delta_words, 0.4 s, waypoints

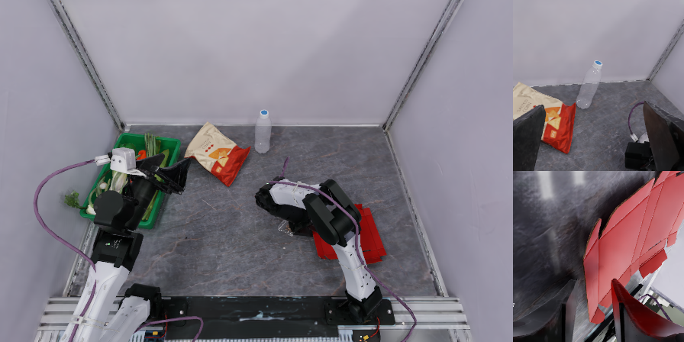R 211 959 414, 72 69 6, 68 -72 10, 30. L -197 604 447, 36 -22 91, 84 -34 -41, 85. Camera 981, 1 83 56, 100 -2 0

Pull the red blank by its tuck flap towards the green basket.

R right 5 up 4 away 2 tipaway 1 ccw 1 tipleft 2 close 1 L right 0
